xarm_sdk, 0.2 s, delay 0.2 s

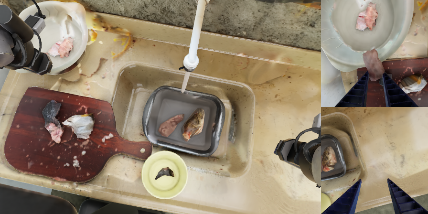R 316 -504 280, 24 -7 -97, -25 -97 1, 57. L 429 222 260, 19 9 -98, -10 -99 -11, 30. Camera 198 -178 962, 26 4 -97, 20 -98 1
right.set_servo_cartesian([316.1, -504.3, 279.5, 179.5, -14.5, -14.1])
right.set_gripper_position(467)
left.set_servo_cartesian([428.8, 222.0, 259.9, -173.3, -10.4, -7.2])
left.set_gripper_position(243)

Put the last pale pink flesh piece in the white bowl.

right.set_servo_cartesian([316.0, -504.4, 279.2, 179.5, -14.4, -14.1])
right.set_gripper_position(470)
left.set_servo_cartesian([518.2, 275.1, 208.1, -164.8, -12.3, -26.5])
left.set_gripper_position(237)
